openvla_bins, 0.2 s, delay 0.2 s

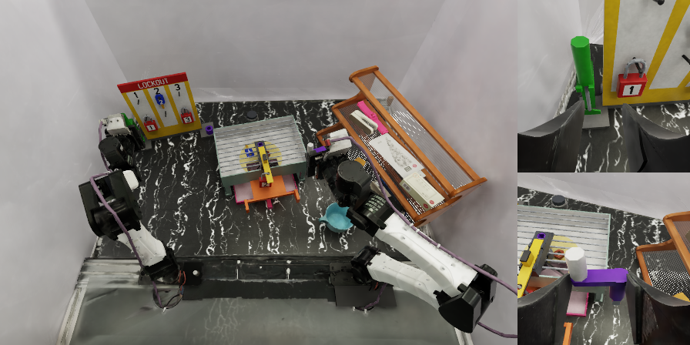R 170 -59 821, -26 -76 59, 96 -27 7, 57. L -456 -144 1024, -17 -80 58, 98 -17 5, 40. Camera 962, -2 -51 -86

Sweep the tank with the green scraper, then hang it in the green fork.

113 127 131 130 127 127 45 138 131 125 129 134 138 111
